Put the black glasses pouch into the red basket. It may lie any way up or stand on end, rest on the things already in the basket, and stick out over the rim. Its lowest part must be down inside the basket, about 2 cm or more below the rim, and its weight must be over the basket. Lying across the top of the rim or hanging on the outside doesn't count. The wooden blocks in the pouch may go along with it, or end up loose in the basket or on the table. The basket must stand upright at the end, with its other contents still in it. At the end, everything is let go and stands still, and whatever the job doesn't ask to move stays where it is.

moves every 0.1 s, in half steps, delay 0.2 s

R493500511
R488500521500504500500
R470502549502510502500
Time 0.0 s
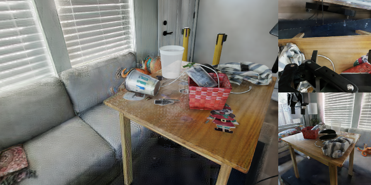C528 R610534378506599491432498427089e667481283

R454504574502516502500
R432508606502526502500
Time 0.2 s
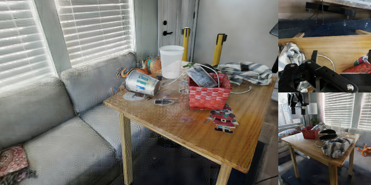C528 R609535379506599492431498427089e666480284

R416512631502534502500
R404522648500544502500
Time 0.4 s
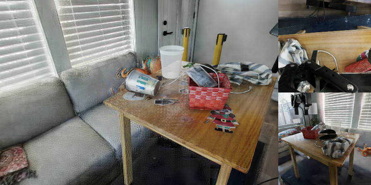C528 R606536385505600494428499430089e663478288

R398530659500550502500
R395540663502554502500
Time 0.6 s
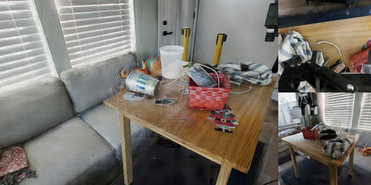C528 R600537394503600495422499438089e658474295

R395546663504554502500
R398554655504552502500
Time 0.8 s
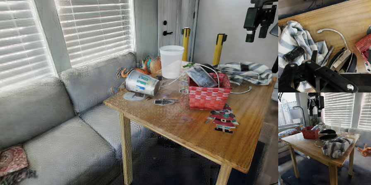C528 R593541405501600496414499448089e651470304

R402558648504550502500
R414556629502542500500
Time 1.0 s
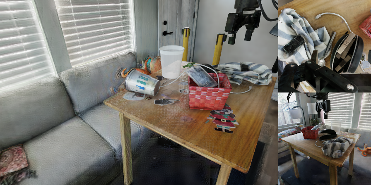C528 R586545417501600498408500460089e644468313

R423554615502536500500
R439542589500526500500
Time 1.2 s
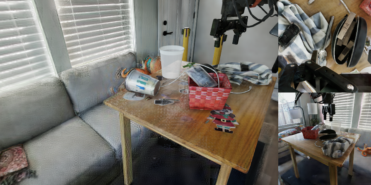C528 R580550426501600499404500470089e638467322

R451532570500520502500
R464518549500514502500
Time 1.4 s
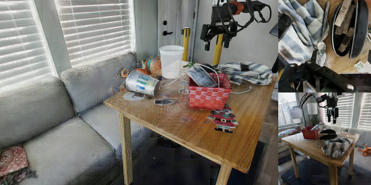C528 R576555433501600500403501477089e633468329

R473510536500510504500
R478502526500508504500
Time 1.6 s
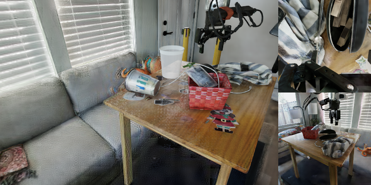C528 R573558437501600499402501480089e630469333

R482498520500506504500
R485496515
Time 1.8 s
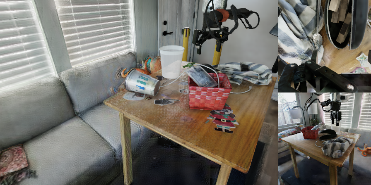C528 R572559438501600500402501482089e629469335

R487496511
R487496511
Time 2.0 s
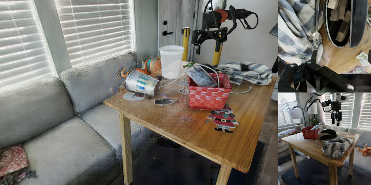C528 R572559439501600500402501482089e629470336

R487496509
R491496509
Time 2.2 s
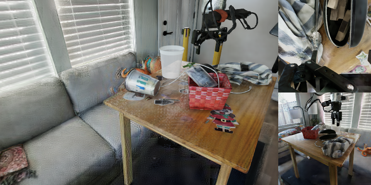C528 R572559439501600500402501482089e629470336

R494498506
R496500504
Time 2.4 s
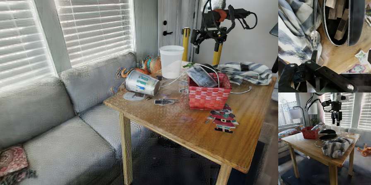C528 R571559440500600500401500483089e629470336

hold
hold
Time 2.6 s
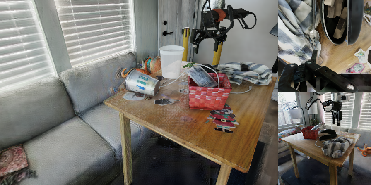C528 R571559440500600500401500484089e628470337

hold
hold
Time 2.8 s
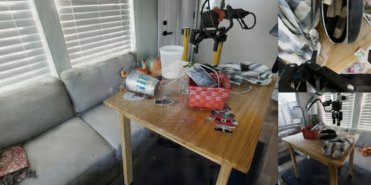C528 R570559440500600500401500484089e628470337

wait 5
R500510496
R498524494500498498500
R489552489500492498500
R481578483500486500500
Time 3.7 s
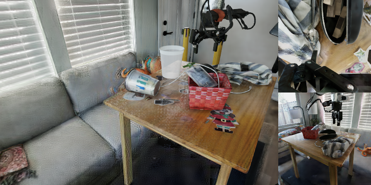C528 R570559440500600500401500484089e628470337

R485598485502488500500
R491606489502488500500
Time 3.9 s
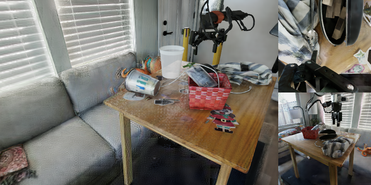C528 R569563440500600499402500482089e627470338

R499592492502490500500
R504578494502492500500
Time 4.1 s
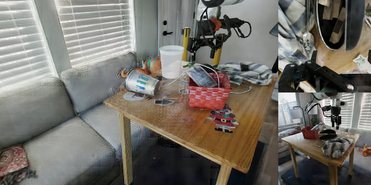C528 R567570439500600499402500481089e626471340

R504554496502494500500
R504540496502494500500
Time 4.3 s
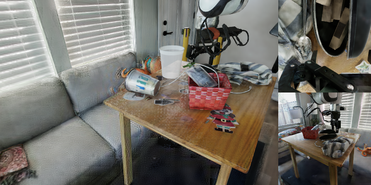C528 R567577439500600499402500480089e625472341

R504526496502494500500
R504520496502494500500
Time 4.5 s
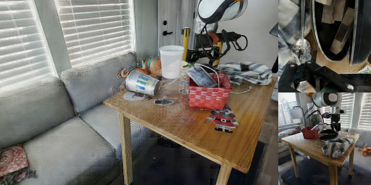C528 R567580439500600499402500480089e624472342

R504514496502494500500
R504510496502494502500
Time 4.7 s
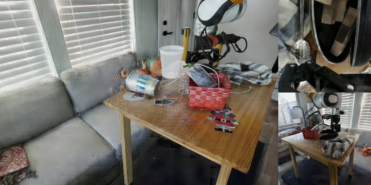C528 R567581439500600499402500480089e624472343

R504508496502494502500
R504508496502494502500
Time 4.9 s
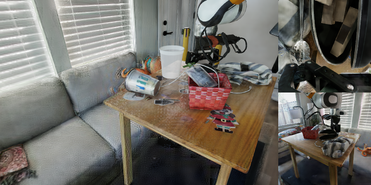C528 R567582439500600499402500480089e624472343

R504506496
R504502496
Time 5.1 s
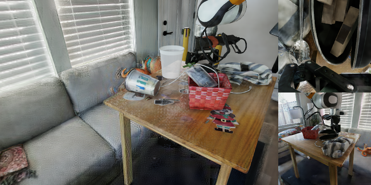C528 R567582439500600499402500479089e624472343

R504498496
R504496496
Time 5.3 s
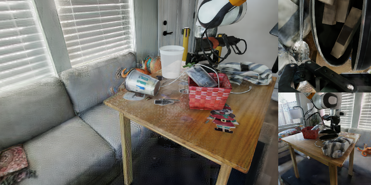C528 R567583439500600500402500478089e624472343

R502494496
R502494496
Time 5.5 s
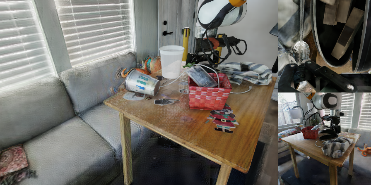C528 R568583439500600500403500478089e624472343

R500496498
hold
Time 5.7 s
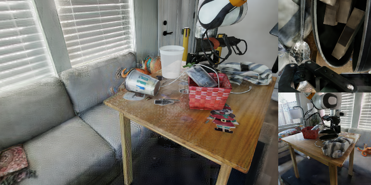C528 R568583438500600500403500478089e624472343

hold
hold
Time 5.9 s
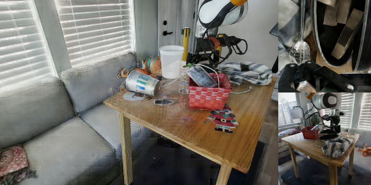C528 R568583438500600500403500478089e624472342

hold
R500500500500500498460
R500500500500500498460
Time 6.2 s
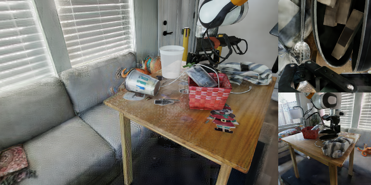C528 R568583438500600500403500478089e624472342

R500500500500500498460
R502502498500500498460
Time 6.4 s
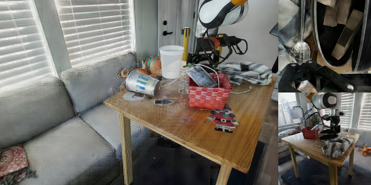C528 R568582438499600500403499478078e624472342

R504512496498500498460
R502510500498500498460
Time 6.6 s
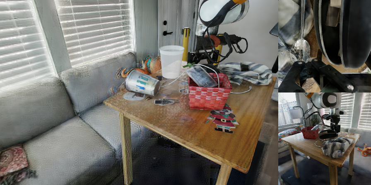C528 R567581438499600501403499478073e625472342

R502498498498500498460
R502488498
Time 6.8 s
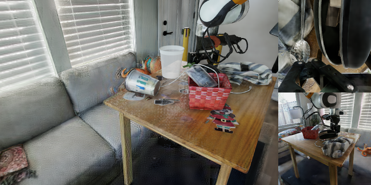C528 R567581438499600501403499478073e625472342

R502458498
R502430496
R498386494
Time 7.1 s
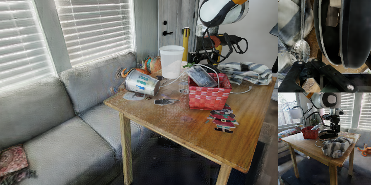C528 R568581438499600500403499478073e625472341

R494348494502498500490
R489324487510496501490
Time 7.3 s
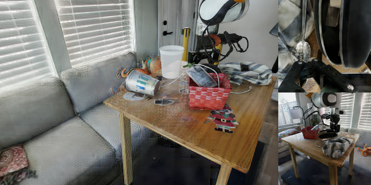C528 R568578437500600499403500477073e625471340

R486316479516492503490
R481322463527488506490
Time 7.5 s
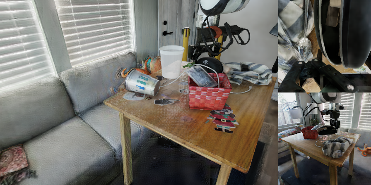C528 R567567437499600500403499477073e627470337

R478332450537484507490
R473354434549480512490
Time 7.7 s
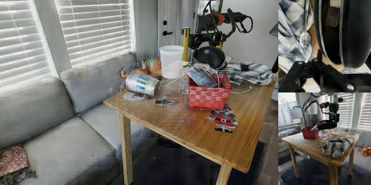C528 R565555435497600505404498474073e630469332

R469376418558476517490
R466408406566474523490
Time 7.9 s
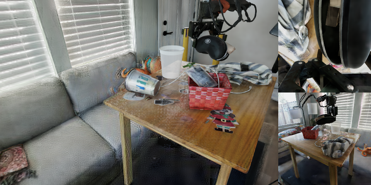C528 R561543432494599514405499468073e635468324

R468432398568474527490
R467456392569476531490
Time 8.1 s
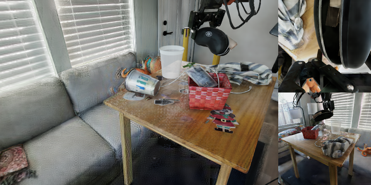C528 R557535427487595528408499461073e641468315

R467470388569478535490
R471482392561480533490
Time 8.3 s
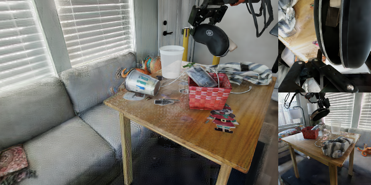C528 R553532420477588541412499453073e648469305

R474488396555484530490
R481488413540490523490
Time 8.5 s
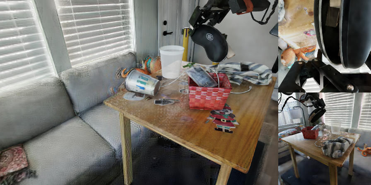C528 R549532412467578553415499448073e654472296

R484486429532496518490
R490480455523500512490
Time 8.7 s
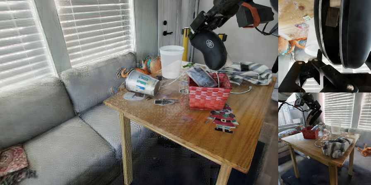C528 R546533404459570558418499443073e657475290

R494476472517504509490
R497474488512504505490
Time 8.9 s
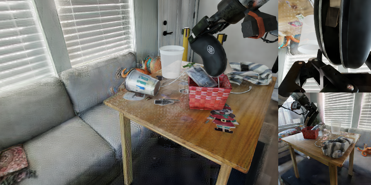C528 R545534399456566561419499442073e659477286

R498474494510504505490
R498474500510504503490
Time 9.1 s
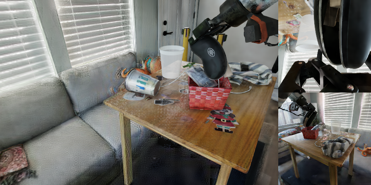C528 R544534397456565562418499442073e660478283

R498474504508504503490
R498474506508504503490
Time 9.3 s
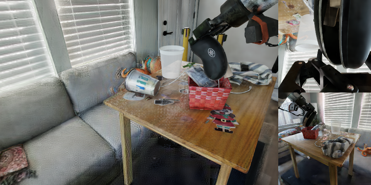C528 R544534396455565562418499442073e660479283

R498474506508504503490
R498474506508504503490
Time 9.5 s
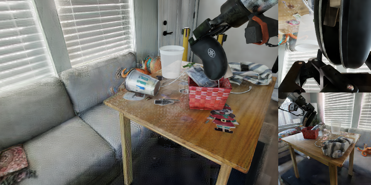C528 R544534396455565562418499442073e660479283

R498478504508504501490
R498484502
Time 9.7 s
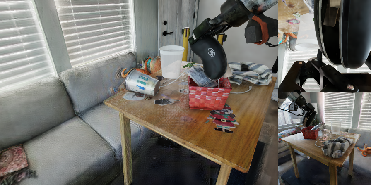C528 R544532396455563563418499443073e659479282

R498490502
R498494502
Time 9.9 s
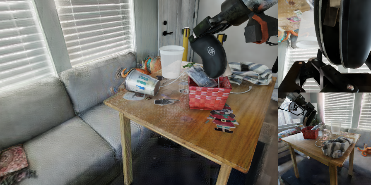C528 R544531396456562565417500444073e659480280

R498496502
R496498502
